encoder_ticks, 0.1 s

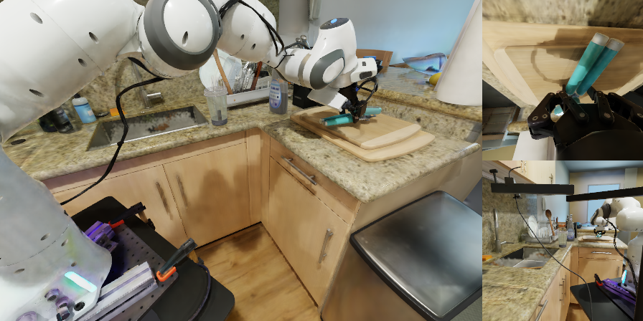R joints -14 64 -13 -53 17 146 0, 848 -331 220, 46 -19 -86, 48 88 6, 56. Camera 49 -433 513, 66 52 -55, 59 -81 -6
1892,2771,1895,1440,2241,3708,2052,56

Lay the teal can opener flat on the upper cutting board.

1876,2796,1903,1468,2250,3704,2058,16
